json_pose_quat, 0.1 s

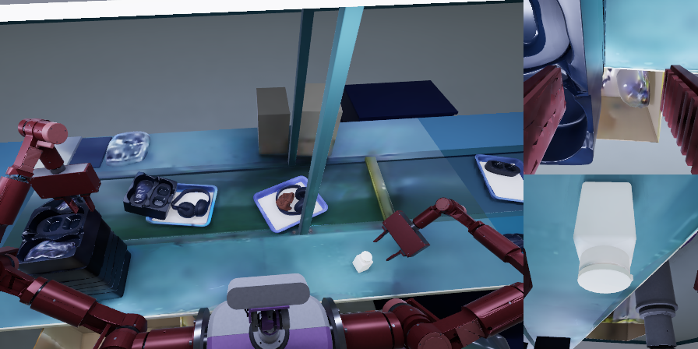R 337 -510 135, -14 53 -84, -96 -28 -1, 79. L 409 572 469, -17 -1 -99, 8 -100 0, 44. Camera -128 17 1215, 65 -4 -76, -7 -100 -1
{"right": {"position": [0.337, -0.510, 0.135], "rotation": [0.176, -0.768, 0.573, 0.225], "gripper": 0.079}, "left": {"position": [0.409, 0.572, 0.469], "rotation": [0.001, 0.996, 0.039, -0.085], "gripper": 0.044}}

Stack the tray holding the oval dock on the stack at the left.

{"right": {"position": [0.336, -0.509, 0.134], "rotation": [0.176, -0.767, 0.574, 0.226], "gripper": 0.080}, "left": {"position": [0.409, 0.568, 0.476], "rotation": [0.002, 0.996, 0.040, -0.082]}}
